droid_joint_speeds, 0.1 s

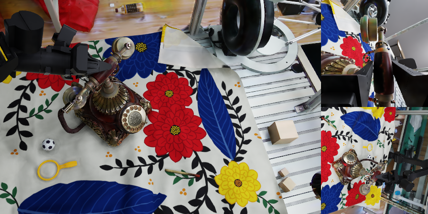R joints 22 91 62 5 22 -53, 467 115 247, 92 -4 -38, 32 -48 82, 30. Camera 483 -278 810, 15 42 -90, 97 -22 6

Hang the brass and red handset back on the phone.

[-0.01, 0.01, -0.02, 0.04, -0.01, 0.00, 0.46]
